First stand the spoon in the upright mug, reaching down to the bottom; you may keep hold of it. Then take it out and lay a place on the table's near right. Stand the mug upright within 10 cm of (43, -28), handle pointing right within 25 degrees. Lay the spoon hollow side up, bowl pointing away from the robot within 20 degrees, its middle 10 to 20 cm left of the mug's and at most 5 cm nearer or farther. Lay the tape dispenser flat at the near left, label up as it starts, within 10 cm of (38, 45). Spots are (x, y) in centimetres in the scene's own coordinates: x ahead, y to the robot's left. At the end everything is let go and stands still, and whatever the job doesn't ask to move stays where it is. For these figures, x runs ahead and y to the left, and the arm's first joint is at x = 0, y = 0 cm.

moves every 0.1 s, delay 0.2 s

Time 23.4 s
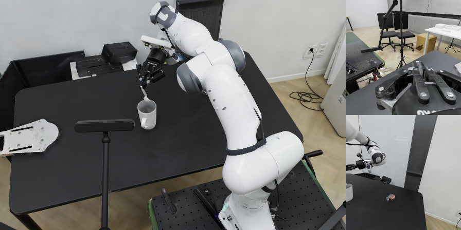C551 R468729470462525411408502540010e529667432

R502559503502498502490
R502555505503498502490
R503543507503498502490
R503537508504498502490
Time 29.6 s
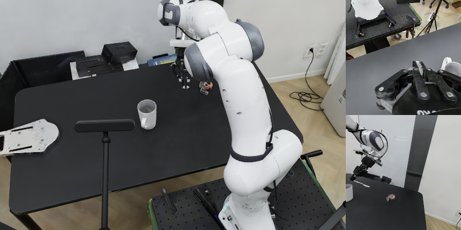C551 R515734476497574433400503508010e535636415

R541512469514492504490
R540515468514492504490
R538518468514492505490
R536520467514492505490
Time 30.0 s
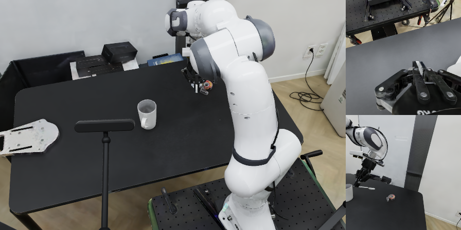C551 R528740476504584446400504499010e538627408

R534523467513492506490
R532526467513492506490
R531528468513492507490
R520519468509494506490
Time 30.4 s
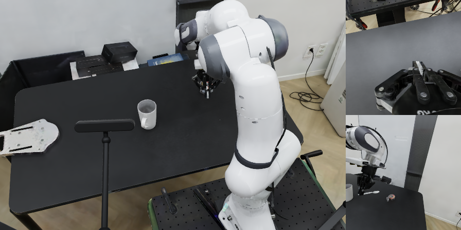C551 R540749476508592461401504490010e543622402

R518521469509495506490
R517524471510494507490
R520531472512493507490
R517525471508495506490
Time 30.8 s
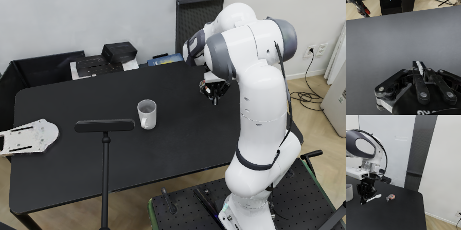C551 R547758475508596473402504483010e546620399

R517527471508495506490
R515529474509495507490
R516535476511494508490
R513531475508496507490
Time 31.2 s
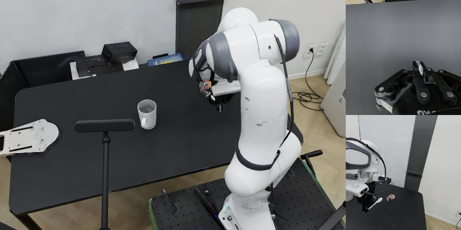C551 R554768474508599487403504474010e547620400

R515534476507497506490
R514536478508496506490
R515536480508496506490
R513528480505498505490
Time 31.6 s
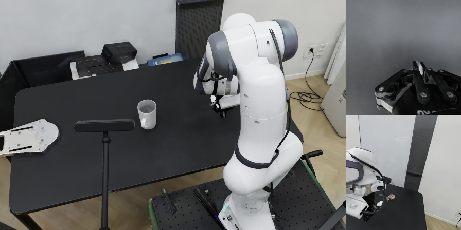C551 R557777473504600496405502469010e547622404

R511524480503499503490
R507519483502500503490
R504517484
R504514484
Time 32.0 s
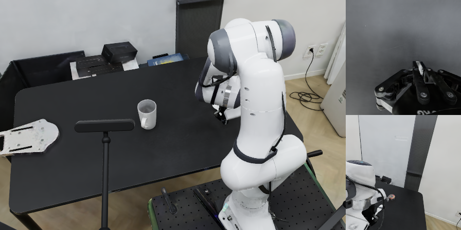C551 R560787472501600502406501466010e549626411

R504512485
R504510487
R503509487
R503508487
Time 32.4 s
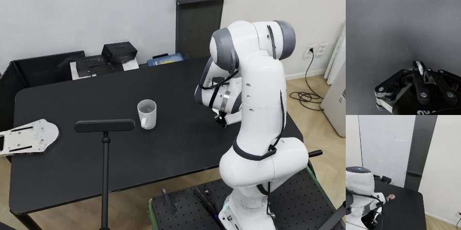C551 R561791471500600503406501465010e551629415

R504505487
R504504487
R504504487
R504502487
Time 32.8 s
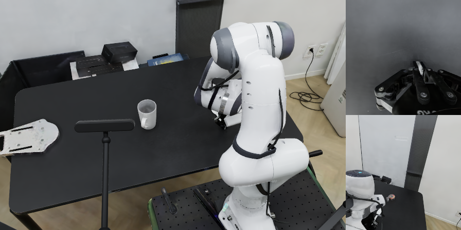C551 R560794471499600503406500465010e552631417

R504502486
R504502486
R504502486
R504501485
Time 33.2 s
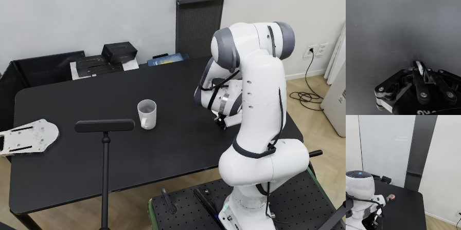C551 R560794471499600503406500465010e552631417

R505501485
R504501485
R504501485
R504501486
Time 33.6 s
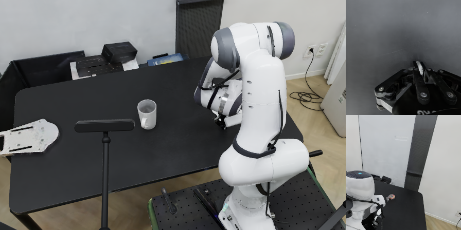C551 R560794471499600504406500466010e552631417

R504501486
R503501486
R503501487
R503501487
R503501487
R503501487
R503501487
R503501487
R503501487
R503501487
R503501487
R502501488
R502501488
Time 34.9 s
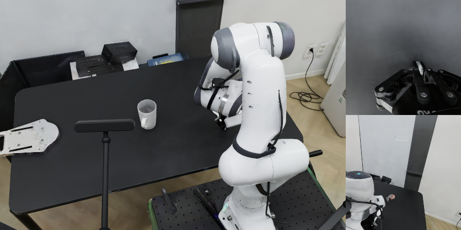C551 R561794471499600504406500467010e552631417

R502501488
R502501488
R502501488
R502501488
R501501493499500500516
R501500498499500500516
R501501498499500500516
R502501498499500500508
R500500500
